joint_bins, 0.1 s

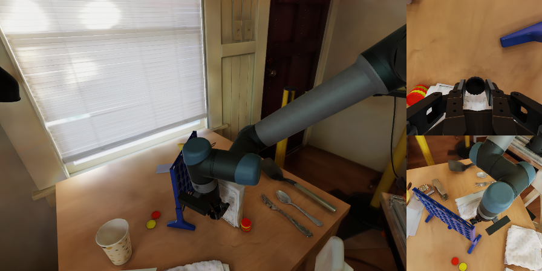R joints -178 -54 94 -128 -102 -79, 637 109 51, -3 -20 -98, 99 -14 0, 29. Camera 424 532 591, 42 -78 -46, -89 -45 -6

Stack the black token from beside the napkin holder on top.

131 121 138 121 128 107 0
